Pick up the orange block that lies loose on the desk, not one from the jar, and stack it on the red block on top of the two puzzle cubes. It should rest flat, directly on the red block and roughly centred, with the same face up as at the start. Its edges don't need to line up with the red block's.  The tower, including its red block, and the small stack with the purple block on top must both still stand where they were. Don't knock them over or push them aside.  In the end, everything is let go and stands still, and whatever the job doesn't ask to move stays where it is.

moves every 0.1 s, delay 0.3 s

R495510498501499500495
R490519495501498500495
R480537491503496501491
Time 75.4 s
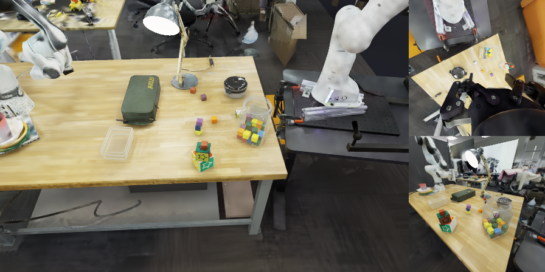C546 R561632541496596471461472412087e680561532

R471551487504494501494
R463564483505491501490
R459572481506489501495
R455575480507487501491
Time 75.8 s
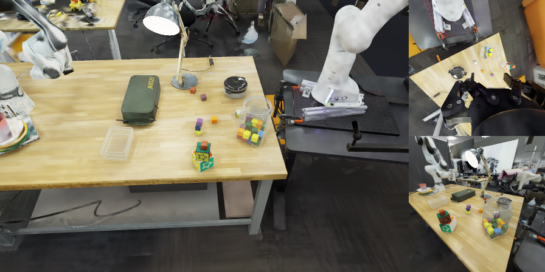C546 R557640540497596473463473411076e675559533

R453576480507486501495
R452576480508485501489
R452576480508484501494
R451576481509484500490
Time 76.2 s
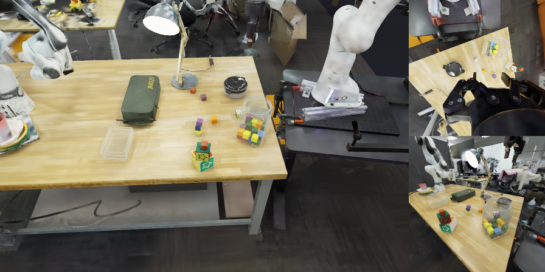C546 R548658535498598479472479406068e662555534

R449575482509483500495
R447575484509484501492
R447577484508485501495
R450575485507486501500
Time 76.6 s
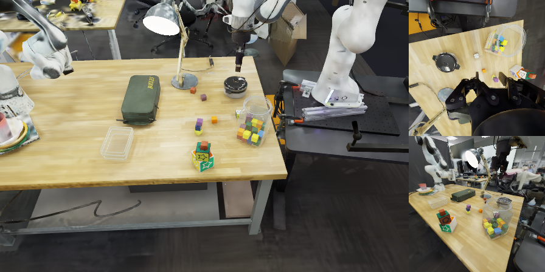C546 R535684527500599488487488402055e635555534

R453572486507488501500
R459565488505491501500
R463558489504493501500
R470549493503496501500
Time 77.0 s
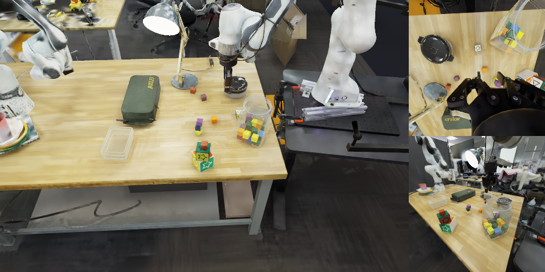C546 R524705523501600496501496400050e611562532

R474542495503498501500
R480532498
R484525500
R487514502
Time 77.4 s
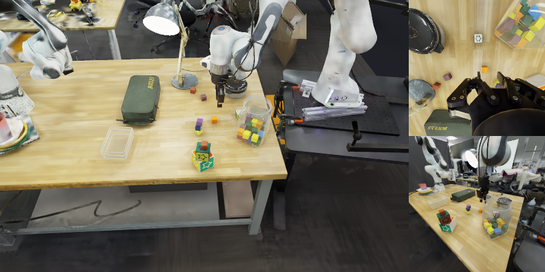C546 R517722519501600498508498400050e596571530

R489506503
R490501503
R491499502
R492498502
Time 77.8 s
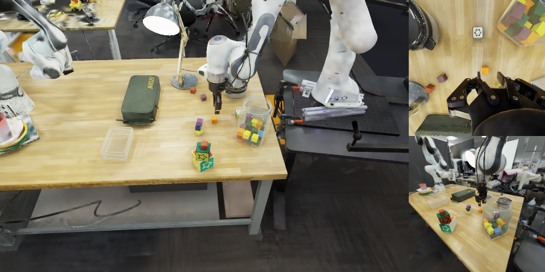C546 R516729519502600499508499400050e590576529

R494499502
R496500501
hold
hold
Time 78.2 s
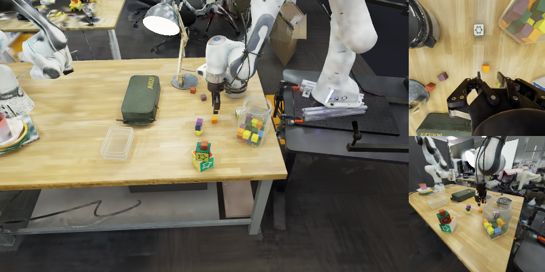C546 R514728519501600500508500400050e589576529

hold
hold
hold
hold
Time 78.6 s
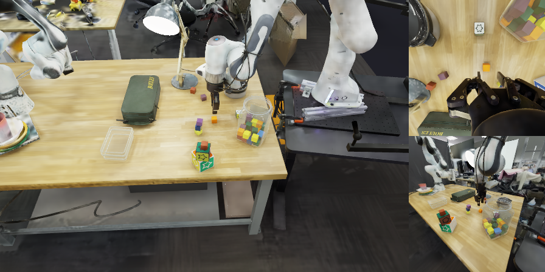C546 R513728519500600500508500400050e589577528

R500509499
R500518498
R500530498500499500500
R500538498
R499538499
R498536499
R497528500
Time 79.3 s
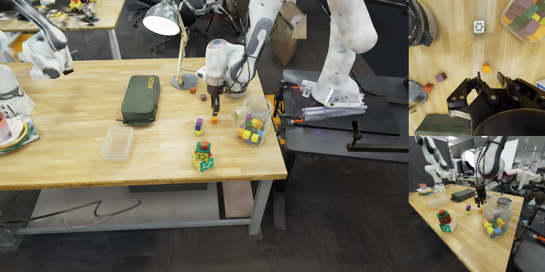C546 R514734519500600500508500400050e586580528

R497522500
R497513500
R497506500
R498502500
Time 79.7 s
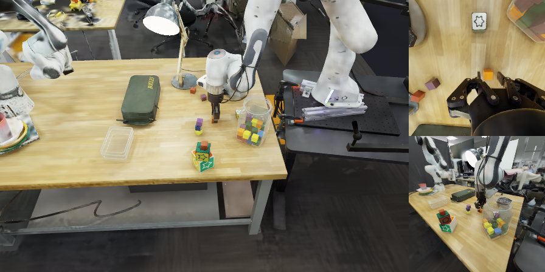C546 R514744519500600500508500400050e581586527

hold
hold
hold
hold
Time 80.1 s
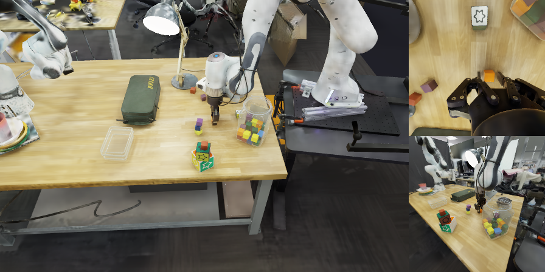C546 R513746519500600500508500400050e579588527

hold
R501500500500500500460
R501500500500500500460
R501500500500500500460
R501500500500500500462
